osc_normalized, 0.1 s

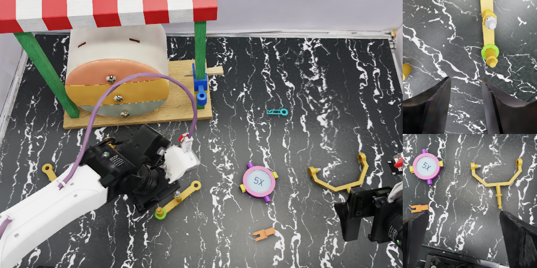R 175 -278 236, 80 17 -57, 21 -98 0, 89. L 221 133 87, 21 -24 -95, -83 -56 -4, 38. Camera -7 10 853, 44 1 -90, 3 -100 0

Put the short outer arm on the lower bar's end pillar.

[0.000, 0.000, 0.000, 0.000, 0.000, 0.000, -1.00, 0.057, 0.065, -0.023, -0.010, -0.048, 0.181, 0.15]
